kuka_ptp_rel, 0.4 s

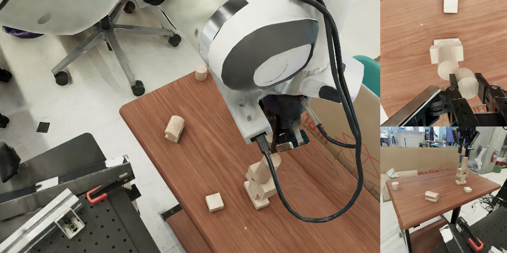R joints 4 10 -5 -121 -2 133 11, 574 -18 179, 2 -2 -100, 19 98 -2, 29. Camera 274 -253 733, 28 49 -82, 87 -50 0

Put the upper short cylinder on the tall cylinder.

PTP_REL {A1 -0.82, A2 -0.40, A3 -0.50, A4 -0.74, A5 0.36, A6 0.59, A7 -1.30}
GRIP(0.0)
